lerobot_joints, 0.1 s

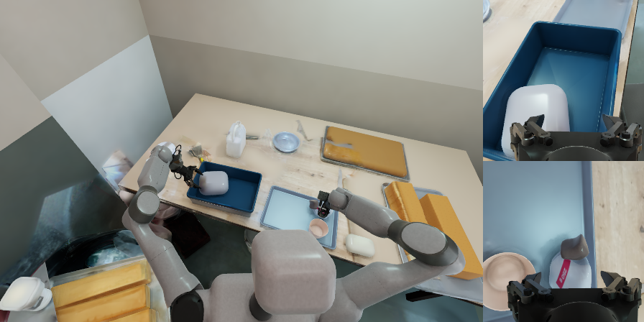R joints 100 46 -155 111 66 -29 -23, 481 -408 150, 36 -11 -92, 85 -37 38, 89. L joints 129 56 -67 -44 -75 -14 79, 624 270 197, 3 -60 -80, -100 2 -5, 89. Camera -73 71 1213, 64 -3 -77, -2 -100 2
{"right_j1.pos": 100.3, "right_j2.pos": 46.2, "right_j3.pos": -155.1, "right_j4.pos": 111.4, "right_j5.pos": 66.0, "right_j6.pos": -29.0, "right_j7.pos": -23.4, "right_grip.pos": 100, "left_j1.pos": 128.7, "left_j2.pos": 55.8, "left_j3.pos": -66.7, "left_j4.pos": -44.3, "left_j5.pos": -74.9, "left_j6.pos": -14.0, "left_j7.pos": 78.9, "left_grip.pos": 100}

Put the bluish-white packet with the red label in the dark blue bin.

{"right_j1.pos": 99.4, "right_j2.pos": 47.7, "right_j3.pos": -156.7, "right_j4.pos": 107.7, "right_j5.pos": 64.2, "right_j6.pos": -26.6, "right_j7.pos": -28.7, "right_grip.pos": 100, "left_j1.pos": 128.7, "left_j2.pos": 55.8, "left_j3.pos": -66.7, "left_j4.pos": -44.3, "left_j5.pos": -74.9, "left_j6.pos": -14.0, "left_j7.pos": 78.9, "left_grip.pos": 100}
